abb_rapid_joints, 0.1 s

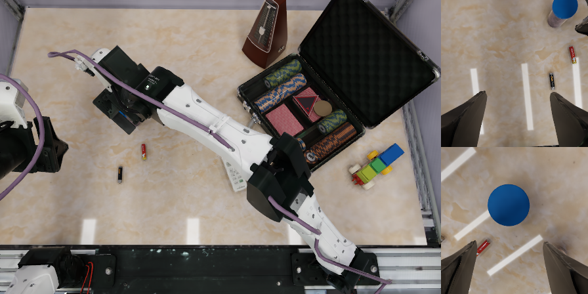R joints 53 140 133 -47 1 -1, 360 163 110, 37 48 -79, 79 -61 -1, 73. L joints 1 50 56 -49 5 5, 242 302 216, 73 -6 -68, -9 -100 0, 69. Camera 45 -30 779, 31 -1 -95, -1 -100 1
T_ROB_R: MoveAbsJ [52.5,139.5,132.9,-46.7,0.6,-1.1], vmax, fine, tool0;
T_ROB_R: g_MoveTo 73.5;
T_ROB_L: MoveAbsJ [1.2,49.8,55.8,-49.2,4.9,4.5], vmax, fine, tool0;
T_ROB_L: g_MoveTo 69.3;

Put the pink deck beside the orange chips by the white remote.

T_ROB_R: MoveAbsJ [46.8,128.2,125.1,-54.6,-1.3,-2.4], vmax, fine, tool0;
T_ROB_R: g_MoveTo 73.9;
T_ROB_L: g_MoveTo 69.7;
